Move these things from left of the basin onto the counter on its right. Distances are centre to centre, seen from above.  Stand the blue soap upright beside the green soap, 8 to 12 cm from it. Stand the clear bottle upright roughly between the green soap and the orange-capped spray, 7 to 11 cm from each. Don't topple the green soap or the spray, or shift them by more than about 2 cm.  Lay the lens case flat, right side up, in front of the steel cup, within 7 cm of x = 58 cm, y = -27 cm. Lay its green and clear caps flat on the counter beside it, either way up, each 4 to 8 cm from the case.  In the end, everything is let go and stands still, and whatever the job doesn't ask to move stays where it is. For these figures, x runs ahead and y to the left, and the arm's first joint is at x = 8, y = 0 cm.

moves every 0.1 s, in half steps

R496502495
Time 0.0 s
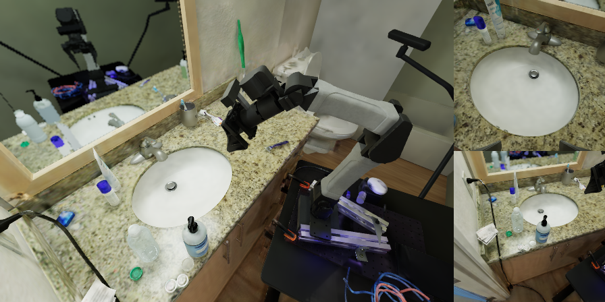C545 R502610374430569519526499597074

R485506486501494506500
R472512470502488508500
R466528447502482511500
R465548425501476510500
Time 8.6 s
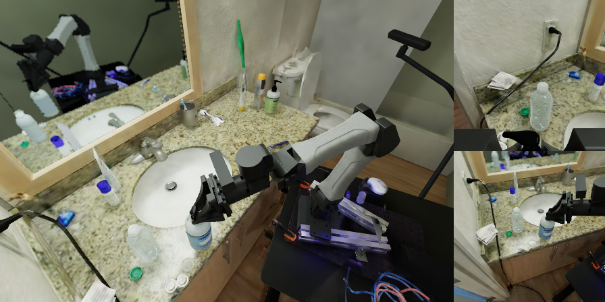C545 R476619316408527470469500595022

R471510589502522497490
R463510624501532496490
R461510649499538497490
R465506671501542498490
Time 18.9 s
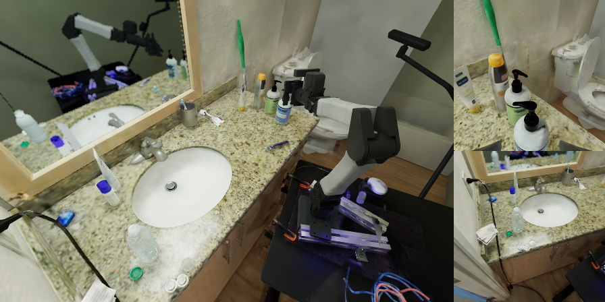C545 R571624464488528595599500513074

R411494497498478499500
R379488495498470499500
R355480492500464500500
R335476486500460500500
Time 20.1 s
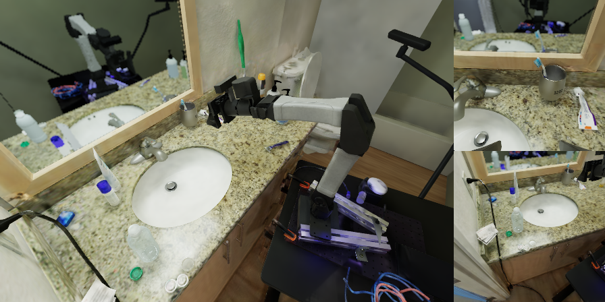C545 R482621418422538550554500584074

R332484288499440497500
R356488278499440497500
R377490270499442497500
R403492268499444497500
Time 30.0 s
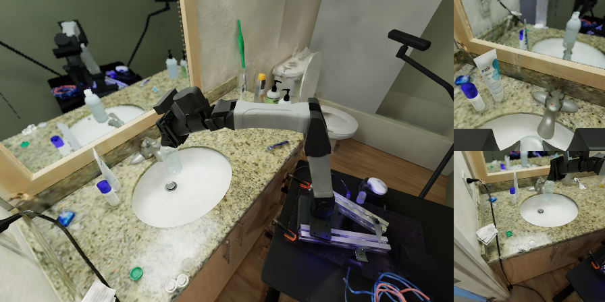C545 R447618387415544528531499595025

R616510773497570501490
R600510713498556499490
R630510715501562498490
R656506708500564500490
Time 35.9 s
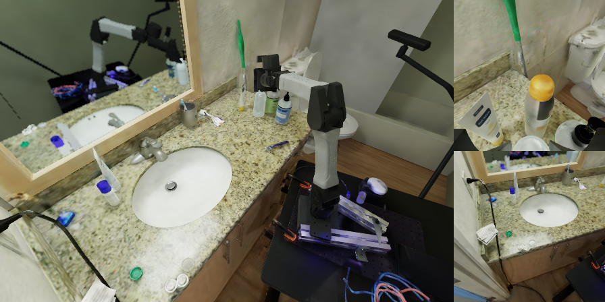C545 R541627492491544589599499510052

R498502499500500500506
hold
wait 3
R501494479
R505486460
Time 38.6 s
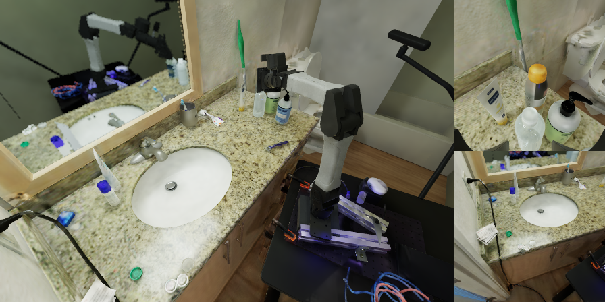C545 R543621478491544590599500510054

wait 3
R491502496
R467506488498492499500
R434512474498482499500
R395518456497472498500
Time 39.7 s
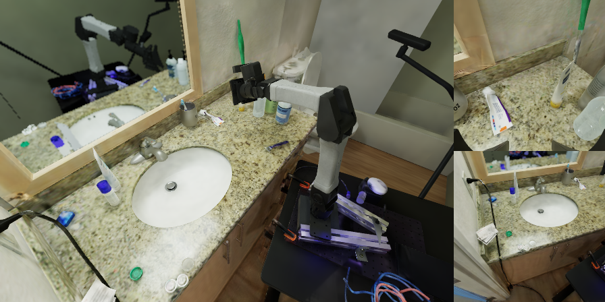C545 R513625462470547583594498535054

R299542331495434497500
R302550302493428496500
R313552274494422494500
R333552251494420494500
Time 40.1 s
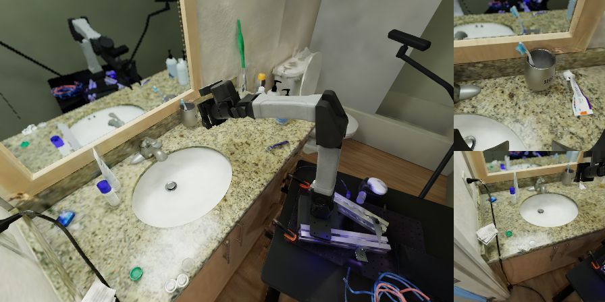C545 R476632423438550561570499572054

R358556231494420491500
R414544320495444492500
R431544312497444493500
R447552289498440492500
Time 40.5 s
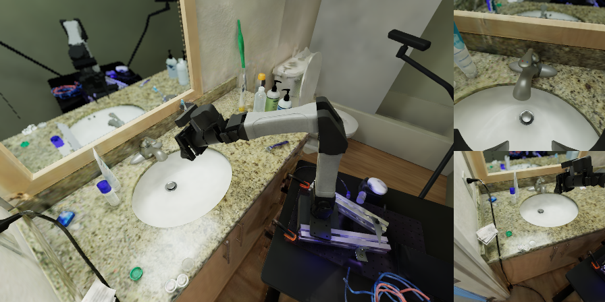C545 R460636386423553535541500591054

R457562236500430488500
R470550300499444490500
R488550309498446492500
R506554311501448491500
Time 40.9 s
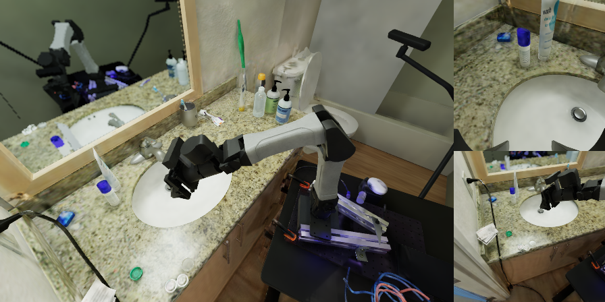C545 R457639351417555510512500599054

R527564279502440489500
R543566261502436487500
R553562294503442488500
R553558334502450489500
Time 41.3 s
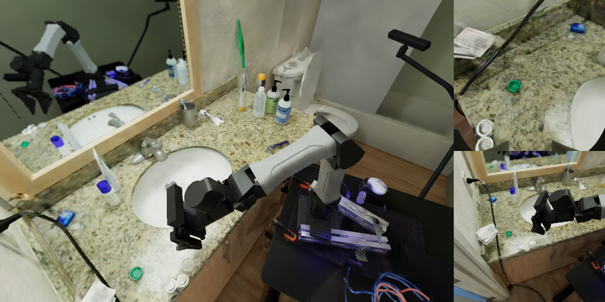C545 R466645309421558481476500597054

R550556372504460491500
R538552405503468492500
R522546440503478492500
R508540469504486493500
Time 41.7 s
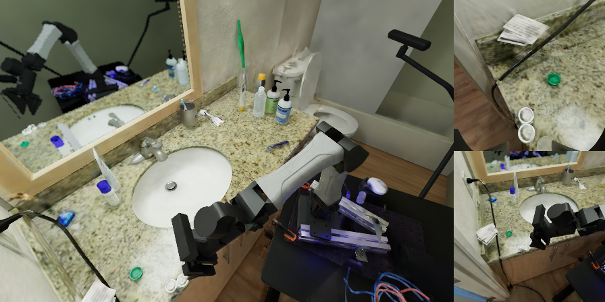C545 R472647295425559471464500593054

R500536486503490495500
R495534492503492495500
R495536492503492495500
R495534492503492495500
R495534492503494495500
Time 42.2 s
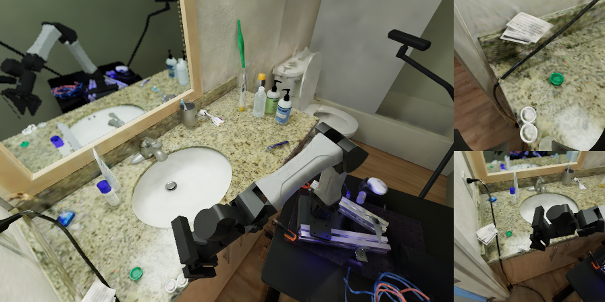C545 R472649294426560470462500592054

R497530493503494495500
R498516496
R497502498
R497496498
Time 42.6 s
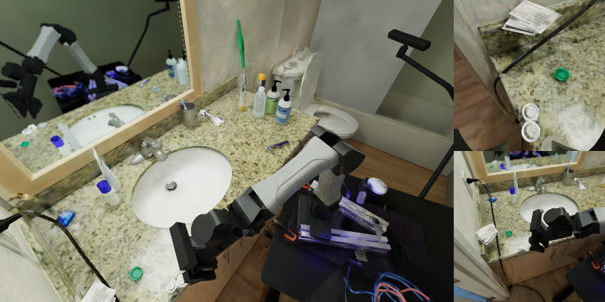C545 R473652294428562469459499591054

R497496498
R497496501
R497496501
R497496501
R498496499
R498496499
R498496499
R497496501
R477512492
R459524483
R463524483
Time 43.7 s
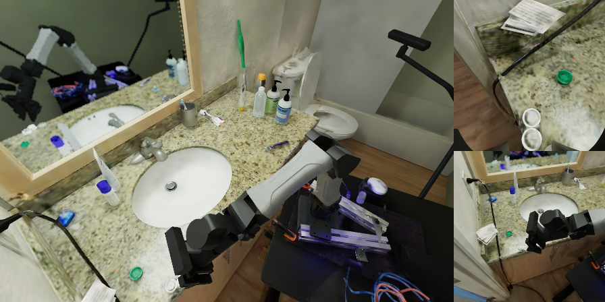C545 R469656292429563469459499591054

R465520487
R464508486
R459502485497500505500
R466506490
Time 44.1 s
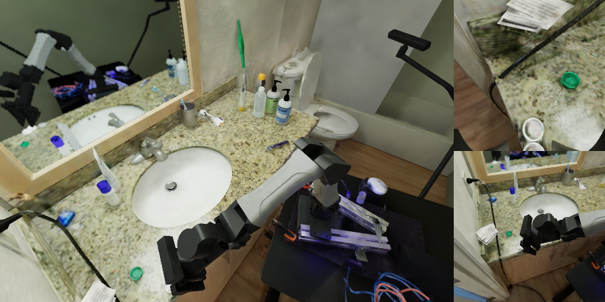C545 R466660290429563469459499591054

R477502495
R481500497
R479496499
R476498496
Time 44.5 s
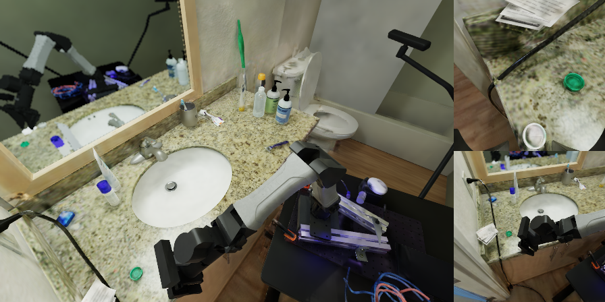C545 R463662289429563468459500591054

R478500497
R481500500
R483498501
R481498500
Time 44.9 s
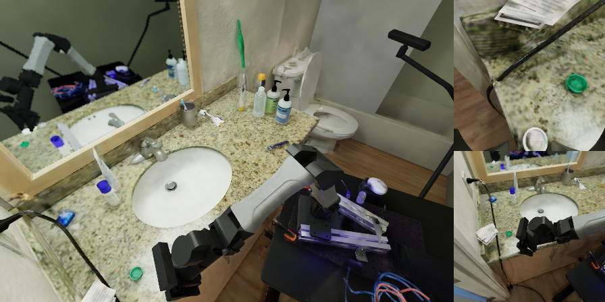C545 R462664288429563468459500591054

R483496501
R486496503
R488496504
R488496504
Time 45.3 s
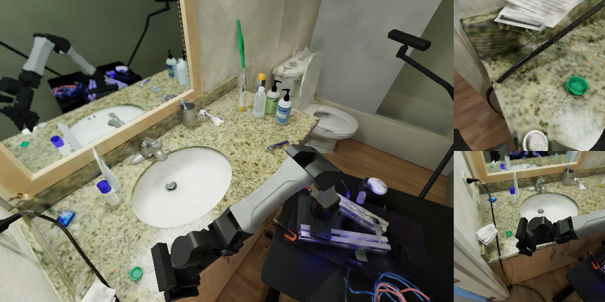C545 R462664288429563468459500591054

R488496504
R492496505
R495498504
R496496502
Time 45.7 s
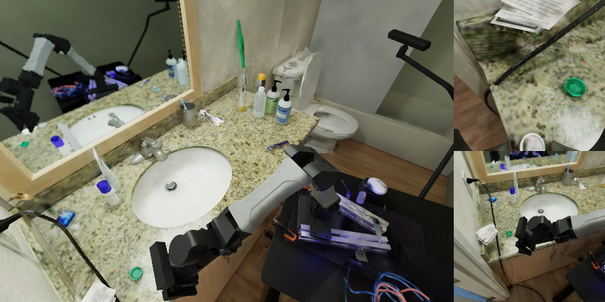C545 R460664288429562468459500591054

hold
hold
hold
hold
hold
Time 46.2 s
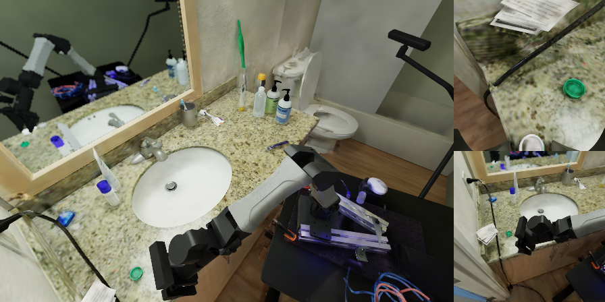C545 R460664288428562468459500591054

R500500500500500500460
R500500500500500500460
R500500500500500500461
R500500500500500500473
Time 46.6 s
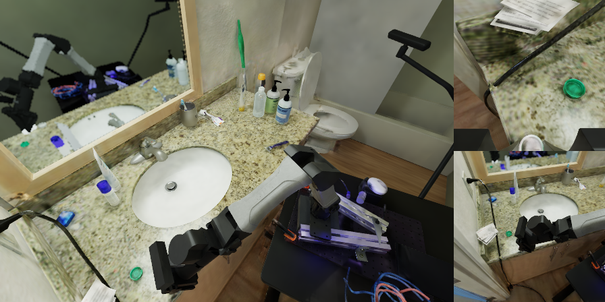C545 R460664288428562468459500591028

R500500500500500500473
R500500500500500500473
R502478501
R506456502
R513438506
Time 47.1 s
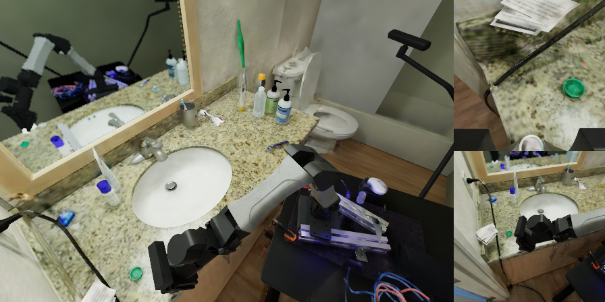C545 R461663288430564469459500591028

R521422509
R516424505496500507490
R506426502495500511490
R503440499495500511490
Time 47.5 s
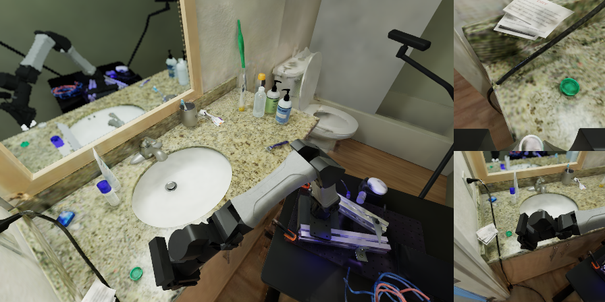C545 R462659289430565469459499591028

R504454501496500507490
R504458501496500507490
R504458501496500507490
R504464501497500505490
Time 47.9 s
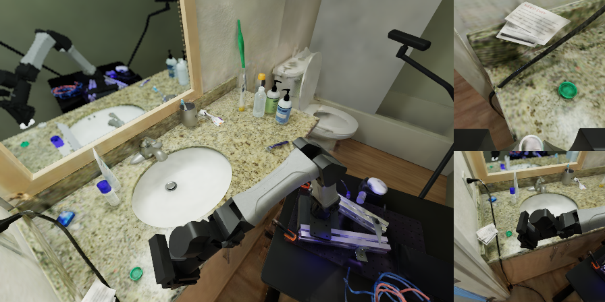C545 R462655289429563468459500591028

R504478501
R504496501
R504508501
R503508499
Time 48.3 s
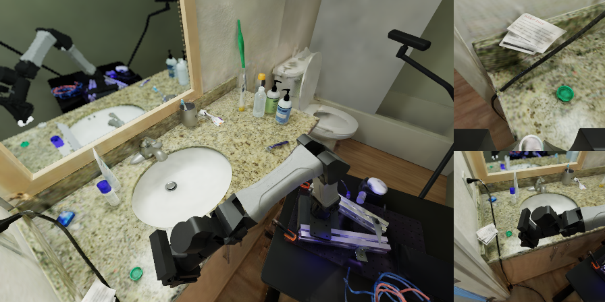C545 R462652289428562468459500591028

R503508499
R503508499
R503506499
R502506501
R503506499
R500506500
R500506500
R496506509500502500490
R482506538500510500490
R462506585500520500490
R440506640501532498490
R429508690501542498490
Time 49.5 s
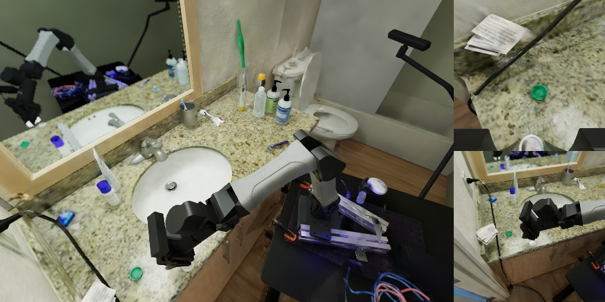C545 R458652300426562474466500594028

R430506729500548500490
R440506757502552501490
R459506783502556501490
R482508799502558501490
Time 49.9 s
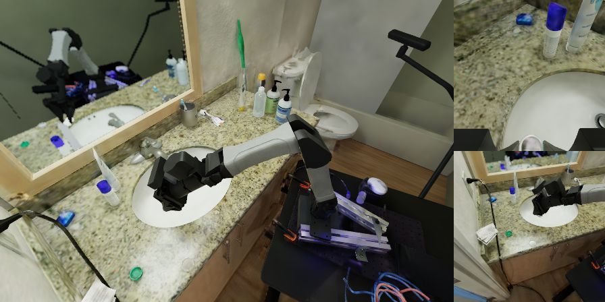C545 R448653350422562502503500600028

R509508809502560501490
R540508810503560499490
R565510800503558499490
R589512782501556498490
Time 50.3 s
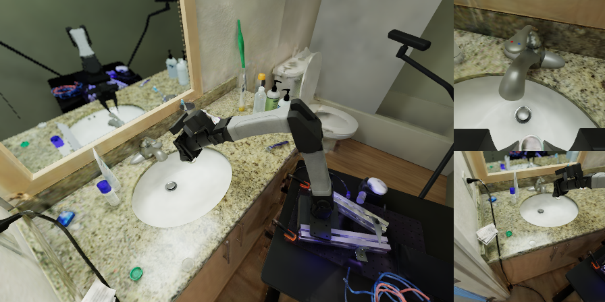C545 R455651397426561528536500593028

R609520754499552497490
R618522722499548497490
R618522686499540497490
R604520649499532497490
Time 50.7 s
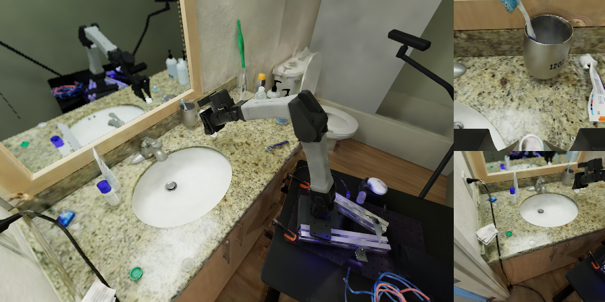C545 R480652441440561552566501575028

R579518609499524497490
R546518568499514497490
R516518534
R498520513
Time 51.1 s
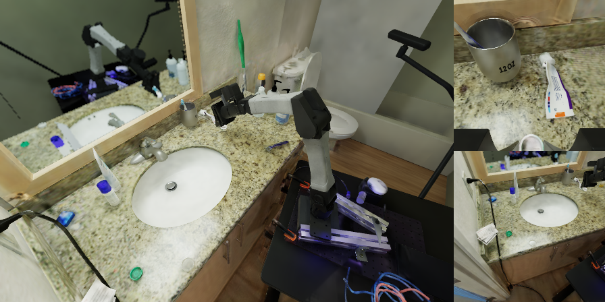C545 R489651452445561558573501568028

R493520507
R493520507
R493520507
R495520508
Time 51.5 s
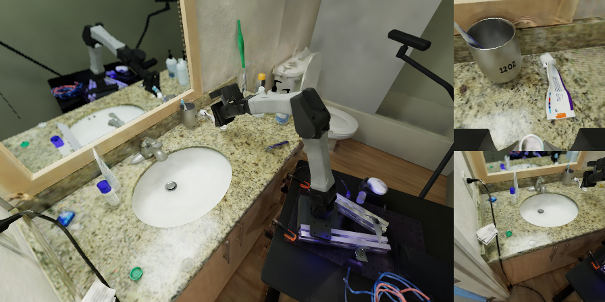C545 R488652453445561557573501569028

R497518505
R498510503
R498500503
R498496503
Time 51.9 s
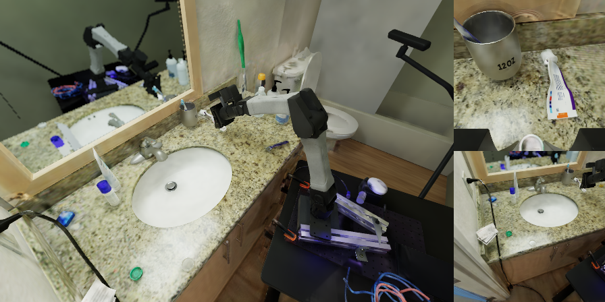C545 R488654453446562557572500569028

hold
hold
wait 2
R498516503
R493528507
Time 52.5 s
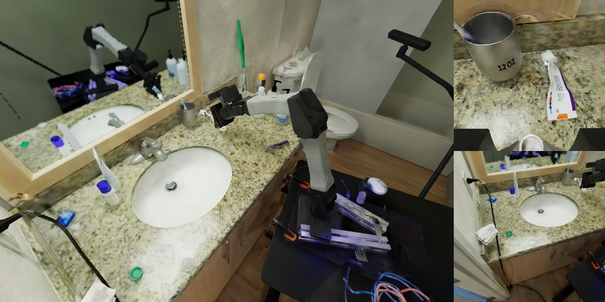C545 R488655453446562557572500569028

R492534509
R495528508
R497520505
R498514503
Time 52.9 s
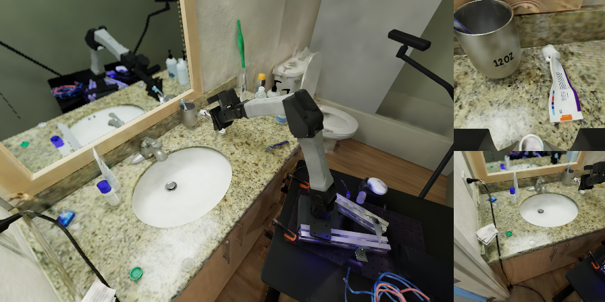C545 R487659455446562557572500569028

R499516502
R503526499
R504528498
R506532494
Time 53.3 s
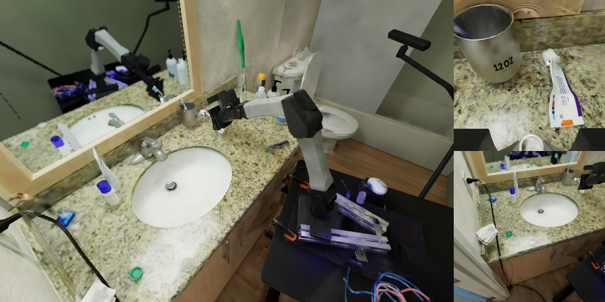C545 R486659456445561557572500569028

R507534493
R509530494
R511530490
R511530490
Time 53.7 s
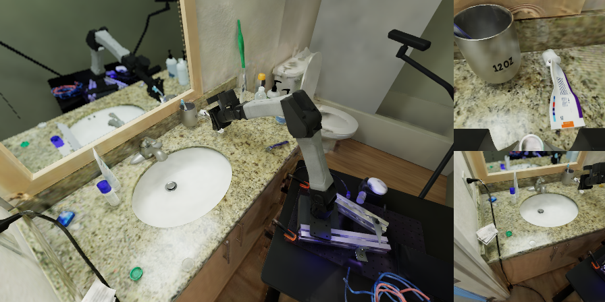C545 R485660456445560558572500569028

R511528490
R511530490
R511528490
R511524490
R506514494
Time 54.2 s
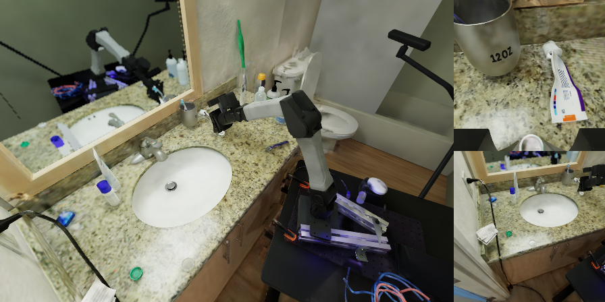C545 R486663455446562557572500569028

R503504499
hold
hold
R500500500500500500520
R500500500500500500520
